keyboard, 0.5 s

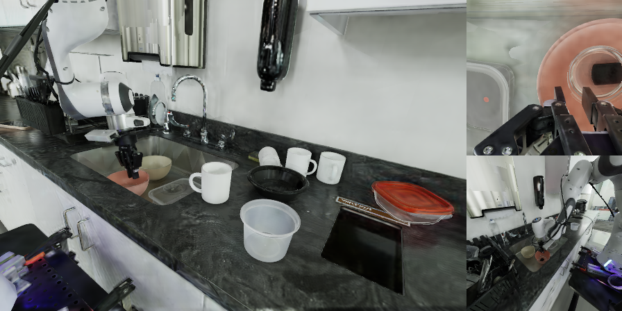R -331 393 749, 16 98 -11, -81 19 55, 23. Camera 490, 3 36 93, 100 -8 0

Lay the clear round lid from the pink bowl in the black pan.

> d1 f29 s2 x1
